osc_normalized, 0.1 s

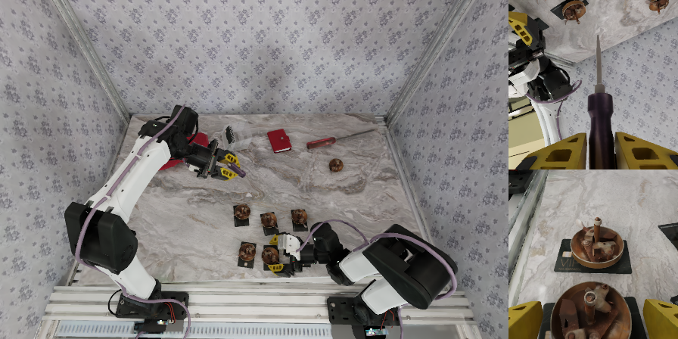R 146 -44 32, 6 92 -39, 100 -7 0, 66. L 312 71 257, -6 -86 -51, 92 -25 31, 17. Camera -82 12 868, 54 1 -84, 3 -100 1

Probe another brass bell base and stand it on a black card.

[0.003, -0.001, 0.016, 0.009, -0.018, 0.000, -0.46, 0.000, 0.000, 0.000, 0.000, 0.000, 0.000, 1.00]
